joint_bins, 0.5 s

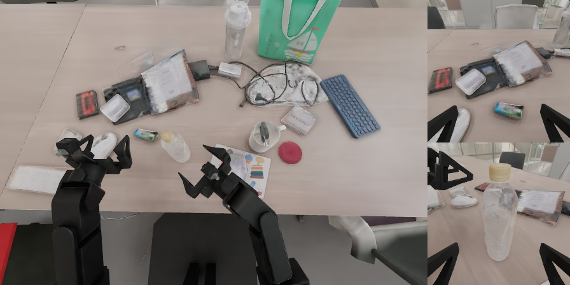R joints -1 6 13 -104 -16 35 31, 390 -4 152, 61 75 -26, 78 -63 0, 99. L joints -1 -5 3 113 6 -1 -43, 444 234 180, 94 0 -35, 0 -100 1, 99. Camera 304 -64 625, 29 1 -96, 1 -100 -1

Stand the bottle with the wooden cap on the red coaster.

126 126 130 130 130 127 128 255 128 128 128 128 128 128 128 253
